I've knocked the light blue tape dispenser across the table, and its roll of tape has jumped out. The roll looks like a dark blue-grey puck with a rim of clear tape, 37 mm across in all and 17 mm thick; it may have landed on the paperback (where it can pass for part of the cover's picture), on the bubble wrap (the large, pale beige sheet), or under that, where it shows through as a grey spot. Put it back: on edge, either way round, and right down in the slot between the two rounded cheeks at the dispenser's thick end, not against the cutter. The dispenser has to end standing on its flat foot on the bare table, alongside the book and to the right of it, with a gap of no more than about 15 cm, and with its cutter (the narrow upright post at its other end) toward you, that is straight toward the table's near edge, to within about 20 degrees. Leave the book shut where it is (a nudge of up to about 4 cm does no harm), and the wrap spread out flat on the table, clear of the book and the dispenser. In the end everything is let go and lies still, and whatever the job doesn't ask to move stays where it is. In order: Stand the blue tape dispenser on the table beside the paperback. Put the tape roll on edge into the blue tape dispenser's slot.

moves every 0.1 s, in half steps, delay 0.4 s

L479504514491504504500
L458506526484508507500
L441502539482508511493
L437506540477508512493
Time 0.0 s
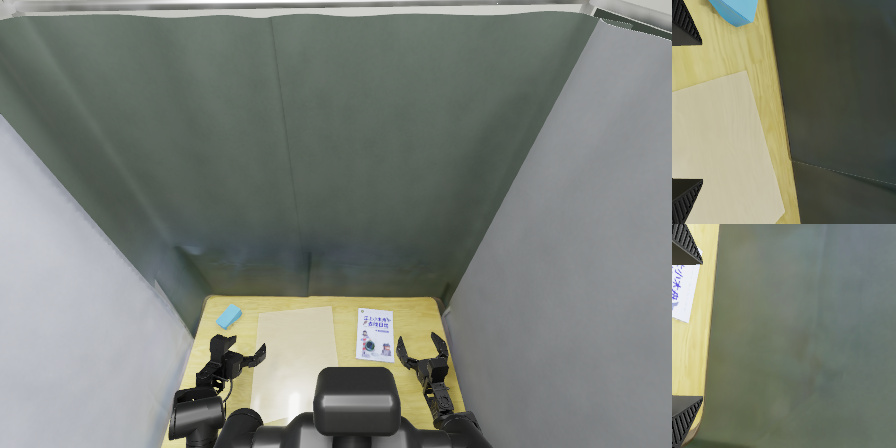C546 R566750362487524596599500514108e581728212 L423761358523562575596497473108e419741236

L443504539480510510494
L441506539480510510493
L437510538477510512495
L439508537477508512500
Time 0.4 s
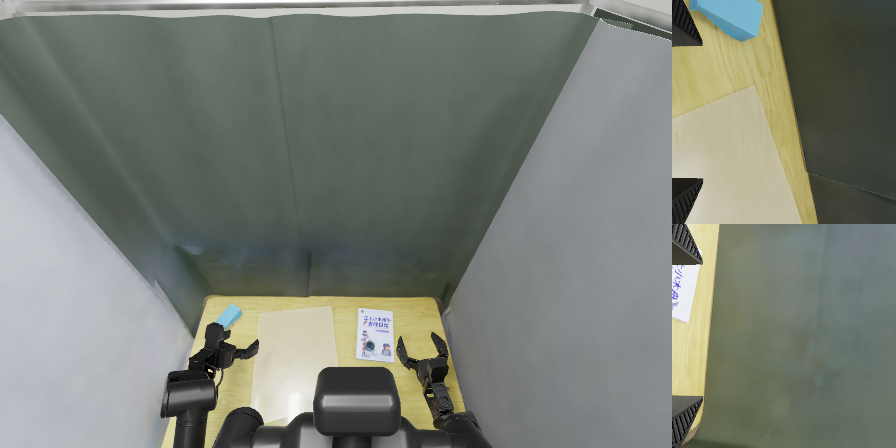C546 R566750362487524596599500514108e581728212 L412763365523573564594499467103e404736248

L441508537478508510494
L441508537478510510495
L444508534480508510500e457418563
L463506521486504507500
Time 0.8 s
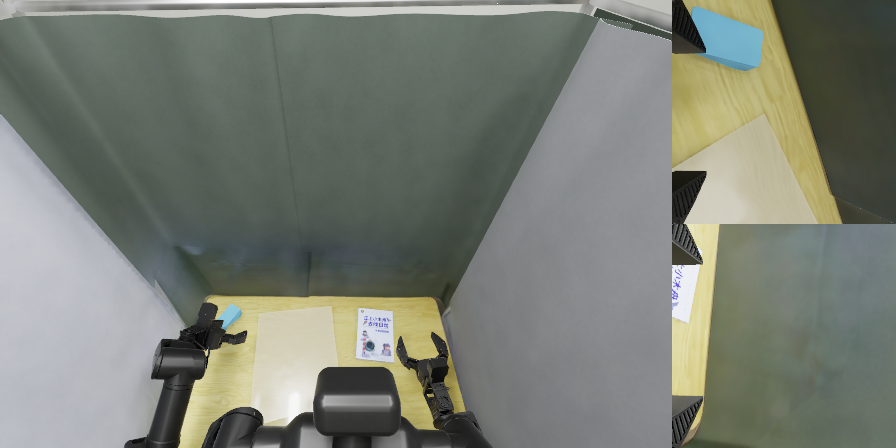C546 R566750362487524596599500514108e581728212 L400765372521584550592501460097e389723264

L468504518491504506495
L474504517491506504495
L472502517491504504500
L479502514493502505500
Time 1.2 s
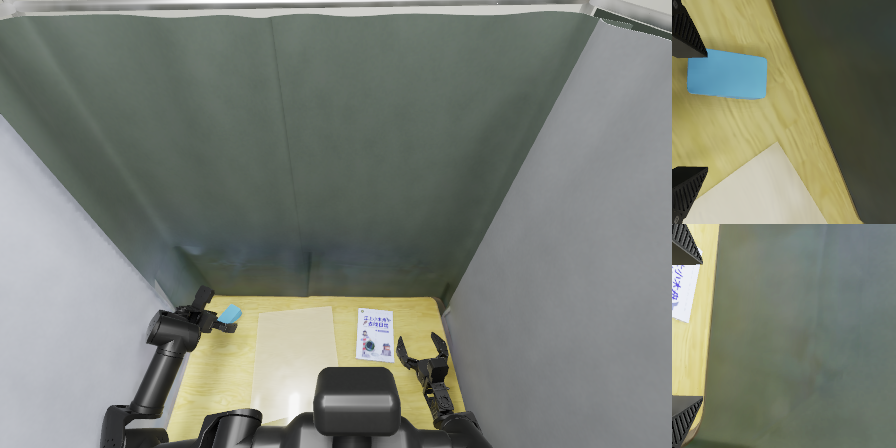C546 R566750362487524596599500514108e581728212 L391766378518591538590501455093e381710275

L483500513493502503500
L486500509496502501500
L486500509497502504500
L488500508495502503500
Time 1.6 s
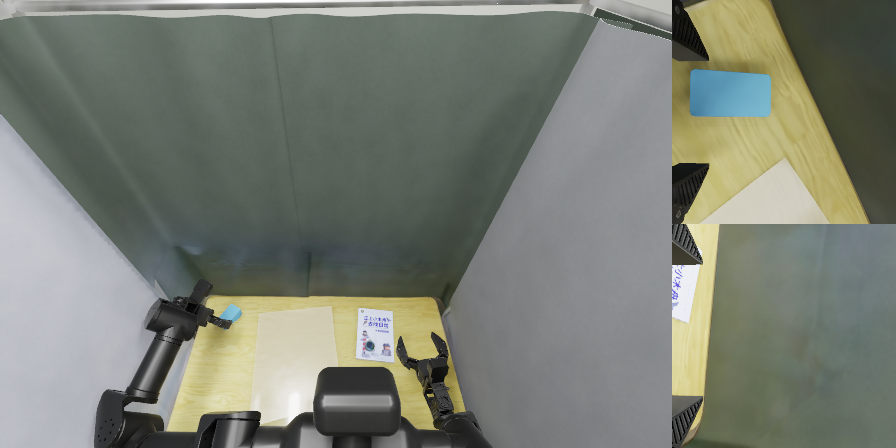C546 R566750362487524596599500514108e581728212 L386767380517593532588500453089e380705280

L490500508
L488500510498502502500
L493500505
hold
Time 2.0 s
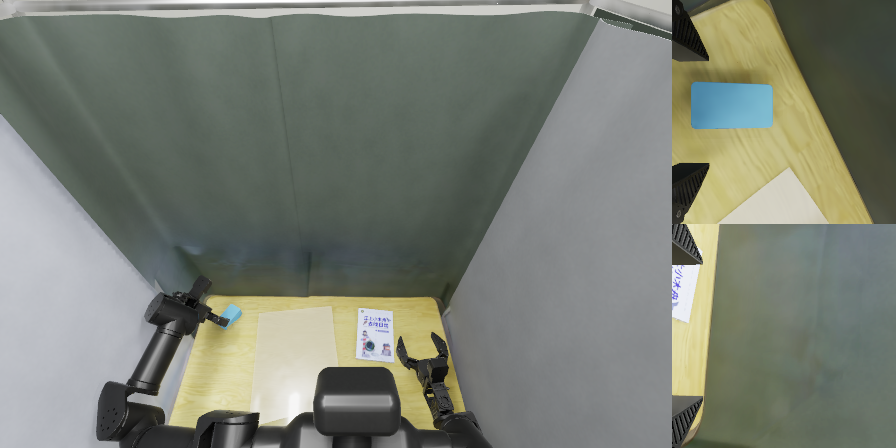C546 R566750362487524596599500514108e581728212 L384767382516595528588500452089e380703284

hold
hold
hold
L504518509
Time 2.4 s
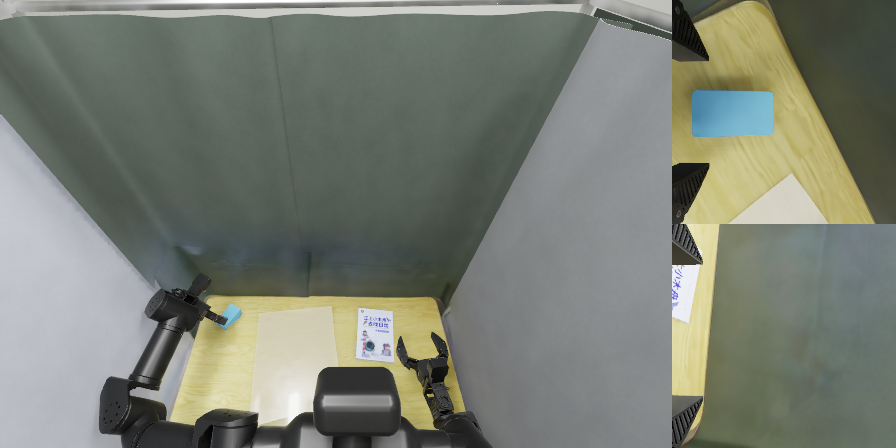C546 R566750362487524596599500514108e581728212 L382767383515595527587500451089e381703287

L509538514
L513548515498498500492
L509542514498498500492
L508532512500500500493
L505522507
L503520505500500500493
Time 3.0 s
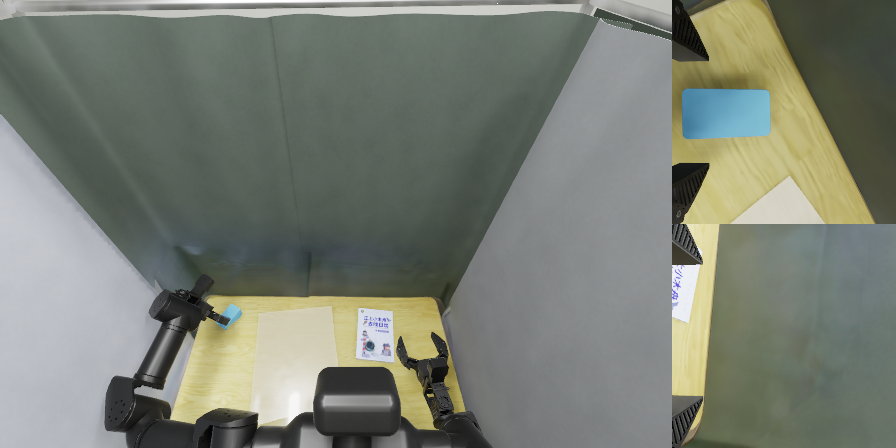C546 R566750362487524596599500514108e581728212 L384774385515595527587500451085e382706288

L503520505500498500494
L503518505500498500495
L502514502
L502512502
